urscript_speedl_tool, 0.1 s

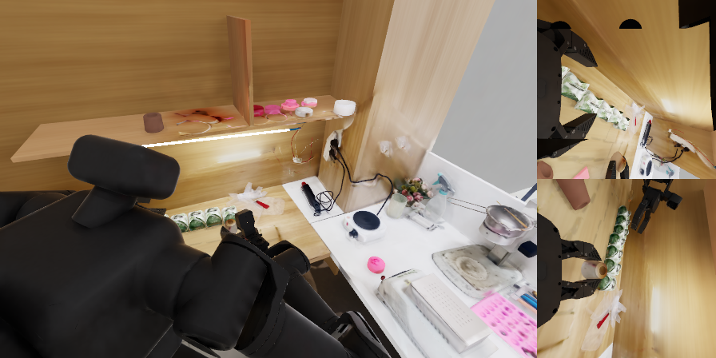R -141 706 681, -53 38 76, 82 0 57, 44. L -426 681 773, 53 59 61, 77 -3 -64, 108. Camera 799, 0 58 82, 100 0 0

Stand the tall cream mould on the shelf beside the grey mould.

speedl(in_tool([0.148, -0.010, -0.050, 0.00, 0.00, 0.00]), a=5) # right
rq_move(255) # right
speedl(in_tool([0.000, 0.000, 0.000, 0.00, 0.00, 0.00]), a=5) # left
rq_move(0) # left
